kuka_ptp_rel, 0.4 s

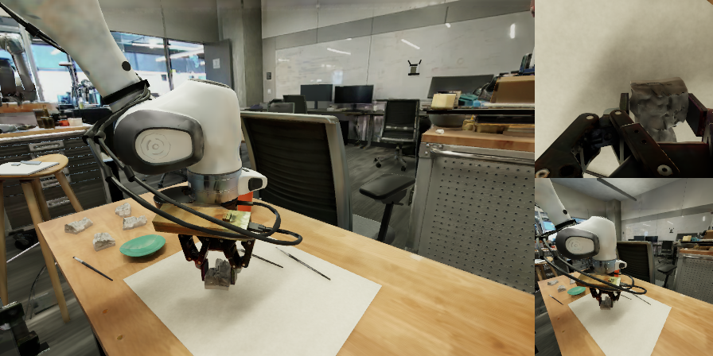R joints -4 19 -9 -136 12 153 -56, 487 -113 55, -1 4 -100, -55 83 4, 49. Camera 240 -468 387, 70 64 -31, 67 -74 -2

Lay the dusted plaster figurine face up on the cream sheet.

PTP_REL {A1 0.15, A2 1.53, A3 -7.38, A4 1.62, A5 5.31, A6 -0.78, A7 6.46}
GRIP(8.9)
